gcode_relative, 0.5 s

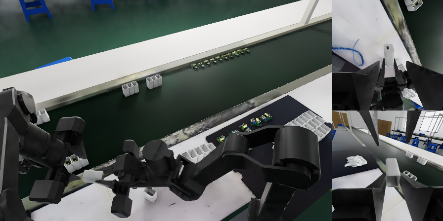R 301 105 161, 53 82 -22, 85 -52 11, 21. L 318 141 220, 4 -32 -95, 81 -54 21, 48. Camera -14 82 689, 61 -33 -72, -48 -88 0

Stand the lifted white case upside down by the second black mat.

T1 G91 G1 X0.5 Y1.6 Z2.4 A0.8 B-3.0 C0.8 S16.8
T2 G91 G1 X-0.9 Y-1.1 Z-2.7 A-0.5 B1.8 C1.0 S47.8
